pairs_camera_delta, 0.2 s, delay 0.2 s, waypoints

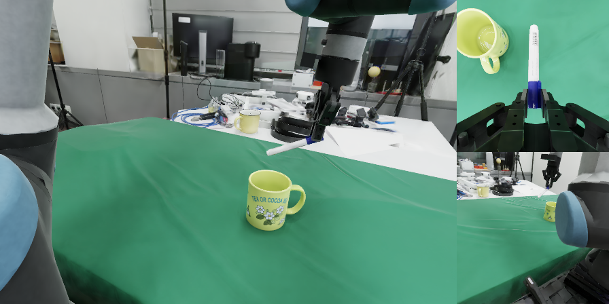R 200 -47 549, -14 91 40, 16 -38 91, 16. Camera 352, 4 -91 -42

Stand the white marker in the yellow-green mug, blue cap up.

position x=-34 y=+6 z=-114 rotation rx=-2.7 ry=+14.3 rz=-10.3 grip=-16
